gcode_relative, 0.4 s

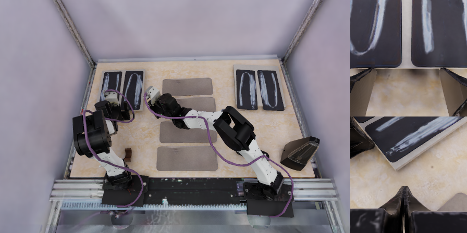R 362 234 74, 52 77 -36, 84 -55 3, 0. L 360 409 25, 84 7 -53, 8 -100 1, 89. Camera -190 39 984, 48 7 -87, 7 -100 -4

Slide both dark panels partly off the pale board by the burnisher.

T1 G91 G1 X0.3 Y-1.3 Z-0.1 A-0.1 B0.0 C-0.1 S0.0
T2 G91 G1 X14.0 Y2.4 Z-1.9 A-0.4 B0.3 C0.0 S90.0
